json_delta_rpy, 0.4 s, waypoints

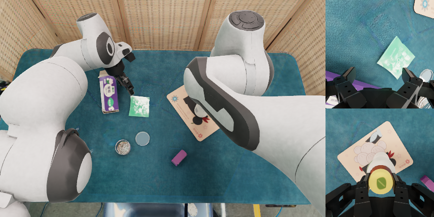R 575 -190 208, 1 0 -100, -100 -2 -1, 37. L 651 140 63, -29 -24 -93, -69 -62 38, 85. Camera 259 -34 842, 36 2 -93, 2 -100 -1

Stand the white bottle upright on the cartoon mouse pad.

{"right": {"position": {"x": -4.6, "y": -0.8, "z": 0.9}, "rotation": {"roll": 0.0, "pitch": 0.7, "yaw": 0.0}, "grip": 0.00}, "left": {"position": {"x": 1.1, "y": 0.2, "z": 0.0}, "rotation": {"roll": 0.0, "pitch": -0.2, "yaw": 0.1}}}
